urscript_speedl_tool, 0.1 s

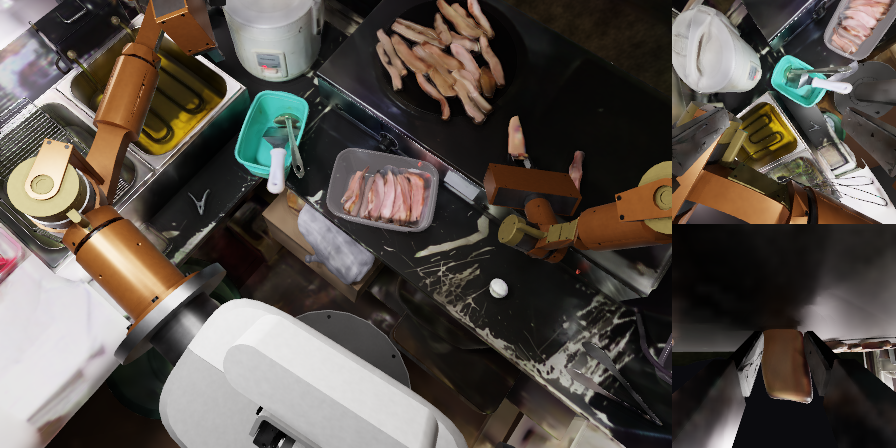R 388 835 430, 13 54 83, -99 0 15, 28. L -198 559 519, 15 97 20, 27 16 -95, 84. Camera 980, 0 95 33, 100 0 0

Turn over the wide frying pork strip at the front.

speedl(in_tool([0.000, 0.000, 0.000, 0.00, 0.00, 0.00]), a=5) # right
rq_move(178) # right
speedl(in_tool([0.000, 0.000, 0.000, 0.00, 0.00, 0.00]), a=5) # left
rq_move(1) # left
